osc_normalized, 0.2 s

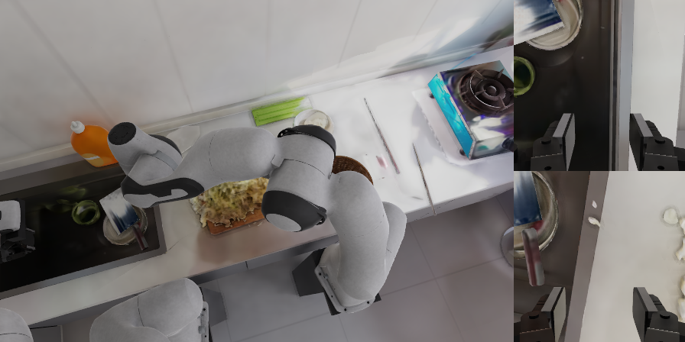R 396 267 353, -5 9 -99, 16 -98 -10, 44. L 270 560 520, 0 0 -100, -100 0 0, 36. Camera -44 32 1372, 36 -11 -93, -28 -96 0

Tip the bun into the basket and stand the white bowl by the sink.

[0.027, -0.174, 0.060, -0.040, -0.002, -0.045, -0.03, 0.000, 0.000, 0.000, 0.000, 0.000, 0.000, 0.14]
